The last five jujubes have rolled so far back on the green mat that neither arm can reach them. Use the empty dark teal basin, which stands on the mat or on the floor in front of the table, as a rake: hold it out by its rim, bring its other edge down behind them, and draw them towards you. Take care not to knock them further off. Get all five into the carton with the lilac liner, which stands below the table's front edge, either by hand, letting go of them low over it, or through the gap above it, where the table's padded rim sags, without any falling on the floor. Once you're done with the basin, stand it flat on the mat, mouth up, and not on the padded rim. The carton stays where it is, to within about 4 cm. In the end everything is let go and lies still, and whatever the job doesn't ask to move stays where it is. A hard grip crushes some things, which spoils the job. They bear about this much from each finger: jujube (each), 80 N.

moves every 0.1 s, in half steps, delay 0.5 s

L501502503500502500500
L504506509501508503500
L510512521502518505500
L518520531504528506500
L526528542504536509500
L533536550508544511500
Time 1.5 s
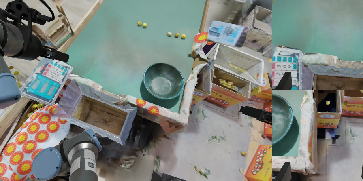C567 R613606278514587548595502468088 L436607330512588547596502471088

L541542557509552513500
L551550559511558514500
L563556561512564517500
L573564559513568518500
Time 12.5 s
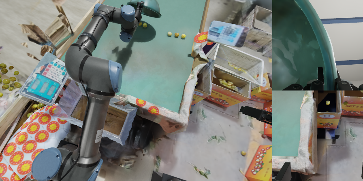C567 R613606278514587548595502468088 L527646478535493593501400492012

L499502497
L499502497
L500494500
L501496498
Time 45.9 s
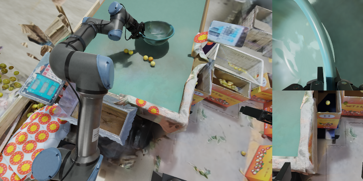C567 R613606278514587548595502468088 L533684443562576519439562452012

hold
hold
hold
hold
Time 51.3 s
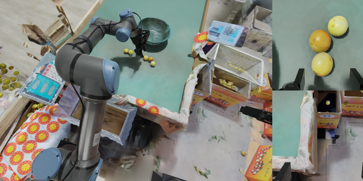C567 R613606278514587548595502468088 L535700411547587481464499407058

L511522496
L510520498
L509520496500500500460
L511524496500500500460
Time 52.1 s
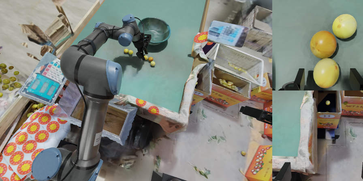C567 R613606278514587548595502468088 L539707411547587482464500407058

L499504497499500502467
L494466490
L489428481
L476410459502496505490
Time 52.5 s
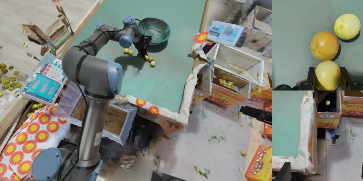C567 R613606278514587548595502468088 L540709411547586482464500407033

L465420442503494508490
L454434423503492513490
L453432420501492512490
L450434417501492512490
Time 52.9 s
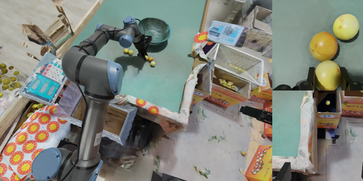C567 R613606278514587548595502468088 L540707410546587481464499407033

L452434417502492510490
L449436418504492511490
L449436418503492513490
L449434418503492513490
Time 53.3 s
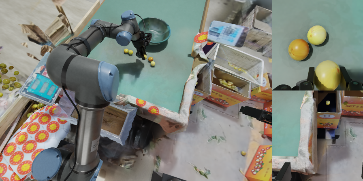C567 R613606278514587548595502468088 L534693399542589484467498406033

L450434417501492512490
L469458446501494507490
L487482478
hold
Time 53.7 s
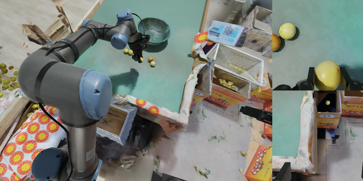C567 R613606278514587548595502468088 L525682384536592486472497404033

hold
L494496490
L477492461502496505490
L450486421501492512490
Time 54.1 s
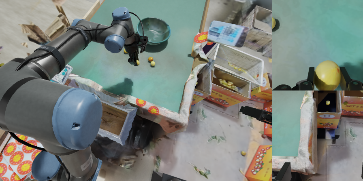C567 R613606278514587548595502468088 L518672372531594488476496403033

L426482380503488517490
L410488347501486521490
L395498321502484523490
L387514308503484524490
L384530304503484524490
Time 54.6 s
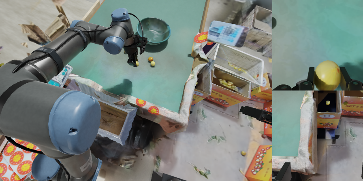C567 R613606278514587548595502468088 L515672368529595489477496403033

L389546312503484524490
L399556328504484522490
L413558353506486519490
L434552388504490513490
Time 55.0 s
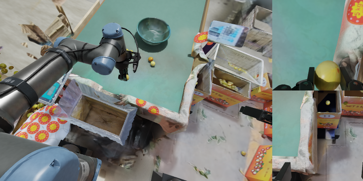C567 R613606278514587548595502468088 L499671339517598492486494401033

L459534430503494508490
L481516470
L495502493
hold
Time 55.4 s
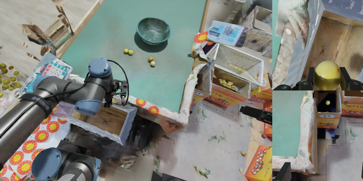C567 R613606278514587548595502468088 L479679306503600495497495400033

hold
hold
L501510503499500502490
L504538511496500503490
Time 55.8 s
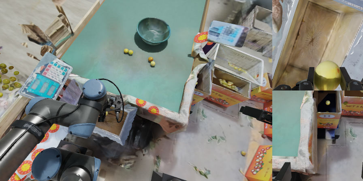C567 R613606278514587548595502468088 L472685294499600497501497400033

L506578519494500504490
L504616518488498505490
L502638510487498507490
L497648496487500507490
L496644482487500507490
L492630471487500507490
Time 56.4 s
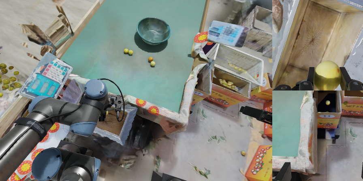C567 R613606278514587548595502468088 L472689295498600496501496400033

L491602469490500506490
L492564476494502504490
L497528487
L500508496
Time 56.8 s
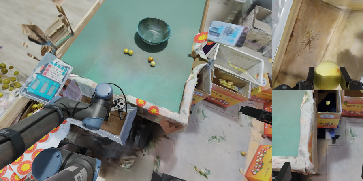C567 R613606278514587548595502468088 L473713297494599489502489401033

hold
hold
hold
L499498497500498500525
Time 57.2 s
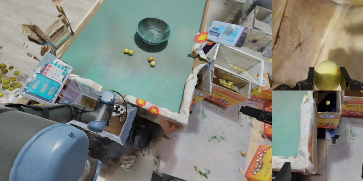C567 R613606278514587548595502468088 L471730293491598483502483401033

L499496497500498500525
L502456501506498496525
L504418506510500494517
L504388511513500491505
L504388511513500493500
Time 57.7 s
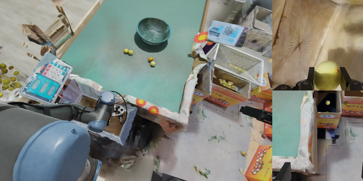C567 R613606278514587548595502468088 L471730292491598483502483401033

L504388513514498494500
L505390516514498494500
L511396528515494492500
L515400537515490492500
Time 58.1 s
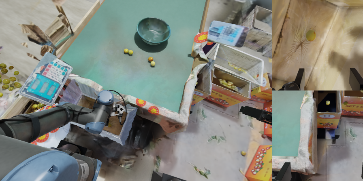C567 R613606278514587548595502468088 L471721292493599487502487401058

L520406553518484491500
L523408561518480491500
L526412569519478489500
L526412569519476489500
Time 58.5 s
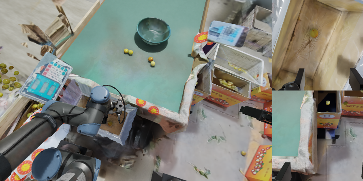C567 R613606278514587548595502468088 L472701295497600495503495400058

L516446544513486493500
L506476519505494498500
hold
hold
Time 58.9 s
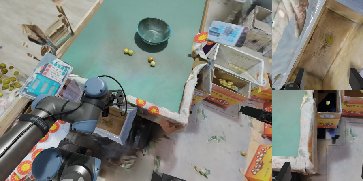C567 R613606278514587548595502468088 L476684304503600506513505401058

hold
hold
L504496506
L508488520500494500500
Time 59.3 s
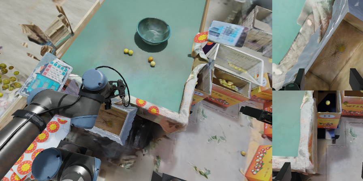C567 R613606278514587548595502468088 L478676311505599513521511403058

L518478540498486499500
L526470563496478498500
L539464583495474497500
L548462600495468497500
L557462617495464497500
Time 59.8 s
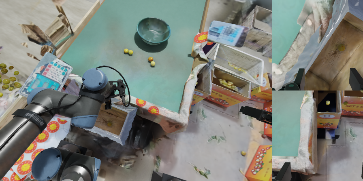C567 R613606278514587548595502468088 L479675312505599513521511403058

L565470632495458497500
L576478642493456496500
L584490648493452496500
L592502650493450496500
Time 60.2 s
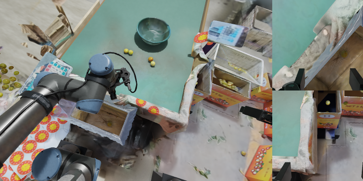C567 R613606278514587548595502468088 L484669324505599511535509407058

L597518650492448498500
L601534645494448499500
L602548639494450499500
L602562626494450499500
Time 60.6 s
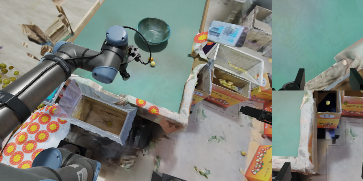C567 R613606278514587548595502468088 L496664348504600509558505419058

L599572615493452501500
L596582598493452501500
L589586585495456502500
L581586570495458502500
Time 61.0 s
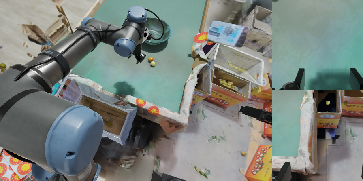C567 R613606278514587548595502468088 L514667375503600506581501442058

L572582557496464503500
L559576543497470501500
L547566531497476501500
L535550520497482501500
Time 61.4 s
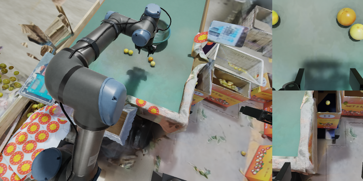C567 R613606278514587548595502468088 L532680396502600502595499469058

L521532511499488502500
L509516505
L502506501
hold
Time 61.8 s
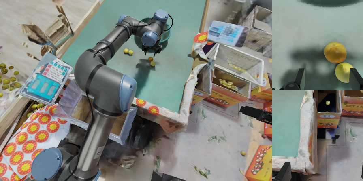C567 R613606278514587548595502468088 L545694406501600501600500491058

hold
hold
L501512498
L501524498
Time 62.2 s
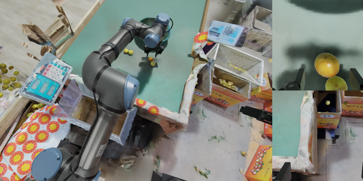C567 R613606278514587548595502468088 L548700408500600500600500498058

L501532498
L501532498
L501532498
L501532498
L501532498498500499460
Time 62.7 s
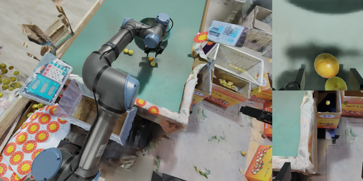C567 R613606278514587548595502468088 L548701408500600500600500498058

L501532498498500499460
L501520498498500499460
L498510499500500500460
L495502497500500500464
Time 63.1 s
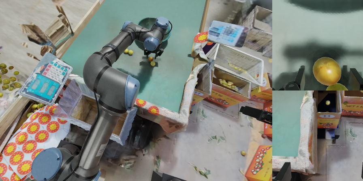C567 R613606278514587548595502468088 L549706408500600500600500498058

L498500499500500500464
L491462491500504500464
L486424484499506502490
L472408461500516500490
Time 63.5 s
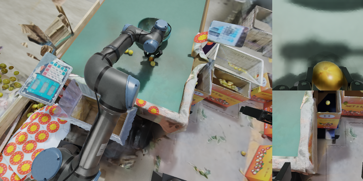C567 R613606278514587548595502468088 L549710408500600500600500498036

L461420444500524500490
L449432427501532498490
L446432425501532498490
L445434423500532500490
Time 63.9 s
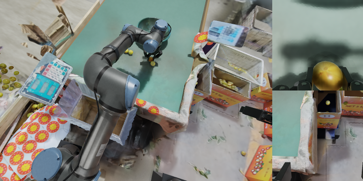C567 R613606278514587548595502468088 L548707406500600499600500497036

L445434423498532499490
L447434424500532500490
L445434423501532498490
L447434424501532498490
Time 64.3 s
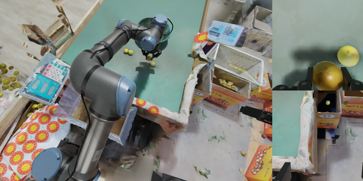C567 R613606278514587548595502468088 L541693396500600499598500481036

L445434423500534500490
L466458452500522500490
L484480478500508500490
hold
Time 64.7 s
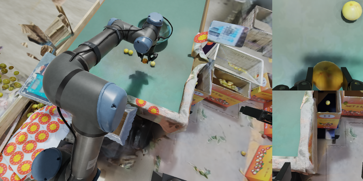C567 R613606278514587548595502468088 L531682381500600498592499462036

hold
L495496497500502500490
L481492484500508500490
L462486465500518500490
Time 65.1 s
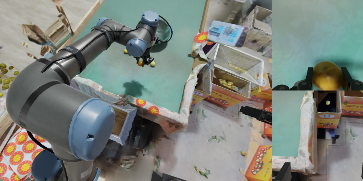C567 R613606278514587548595502468088 L523672370500600498584499446036

L444480442500526500490
L428478425500532500490
L416480406500538500490
L408486390500544500490
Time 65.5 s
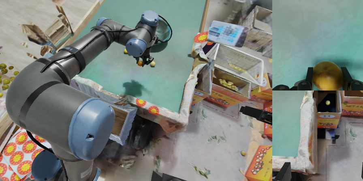C567 R613606278514587548595502468088 L523672370500600498584499446036

L403494377500548500490
L401504367500550500490
L402516361500552500490
L409526357498552499490
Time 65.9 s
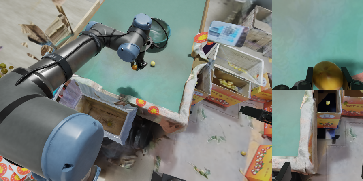C567 R613606278514587548595502468088 L512670358500600497574499433036

L416538361498550499490
L426544368499546497490
L436550378501542498490
L446550394500538500490
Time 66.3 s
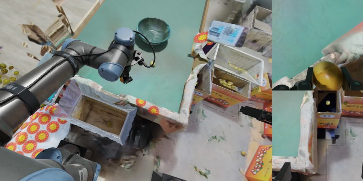C567 R613606278514587548595502468088 L495669336499600497551498414036

L458546411500532500490
L468536435500524500490
L482522460500514500490
L492510485
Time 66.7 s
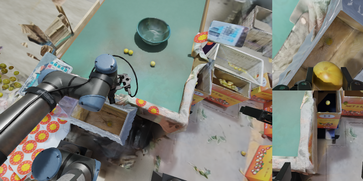C567 R613606278514587548595502468088 L480676310499600497522497402036

L499502497
hold
hold
hold
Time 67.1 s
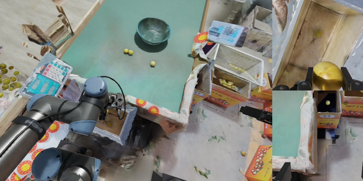C567 R613606278514587548595502468088 L473684295498600497503497400036

hold
L500510504
L501538512497500501490
L503578520492500503490
L503614520488500505490
L504638511487500507490
L499648497487500507490
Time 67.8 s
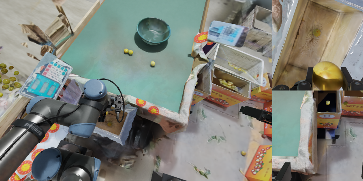C567 R613606278514587548595502468088 L472685294498600497501497400036

L496644482487500507490
L491628473488500505490
L491602469491500504490
L492564476494500504490
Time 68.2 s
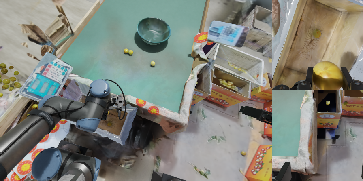C567 R613606278514587548595502468088 L473700297496600492501492400036

L496528487
L499506497
hold
hold
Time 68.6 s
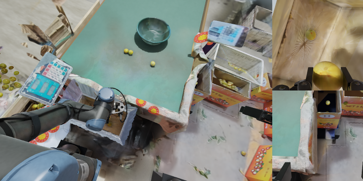C567 R613606278514587548595502468088 L472725294492599485502485401036

hold
L500498500500500500522
L500498500500500500522
L503458504504500497522
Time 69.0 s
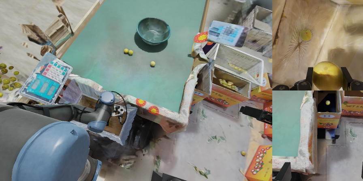C567 R613606278514587548595502468088 L471730292491598483502483401036

L504418509510500494515
L505386512513500491500
L504388511513500493500
L504390513513500493500
L505390516514498494500
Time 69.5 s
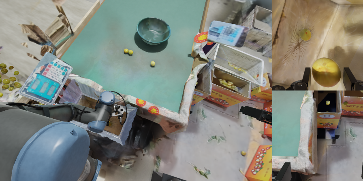C567 R613606278514587548595502468088 L471730292491598483502483401049

L509396527515494492500
L513400536515490492500
L519408550516484490500
L524410559518480491500
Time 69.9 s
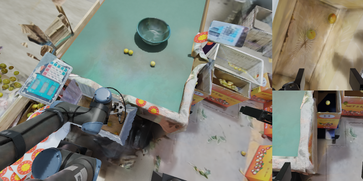C567 R613606278514587548595502468088 L472711294495599490502490401058

L526414567521478490500
L526414569521478490500
L517446542513486493500
L506476519504492497500
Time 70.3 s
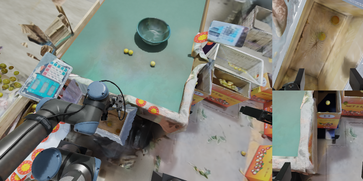C567 R613606278514587548595502468088 L474692299500600499505499400058

L501500498
hold
hold
hold
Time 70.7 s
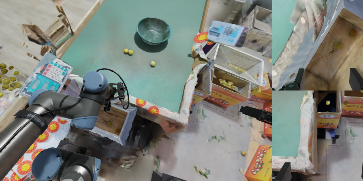C567 R613606278514587548595502468088 L478677311505599512519511402058

hold
L504496509
L518490536504494497500
L540484572505488494500
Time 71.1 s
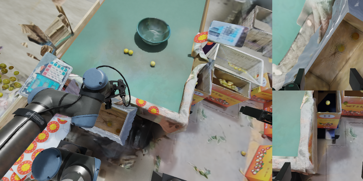C567 R613606278514587548595502468088 L479676312505599512521511403058

L563482610510480489500
L586484640510474485500
L604492662512468481500
L623506677511466479500
L637524681510466476500
L649542679509466473500
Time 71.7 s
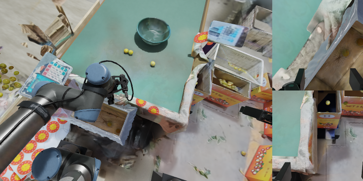C567 R613606278514587548595502468088 L483674320507599515526513404058

L653560667507466472500
L651576648506468471500
L641586628503472472500
L627588603502476474500
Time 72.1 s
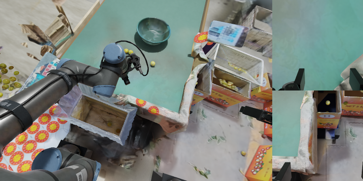C567 R613606278514587548595502468088 L503673350515596524546515412058

L608582579502480479500
L583568553501484485500
L552544531501490489500
L523520512498496495500
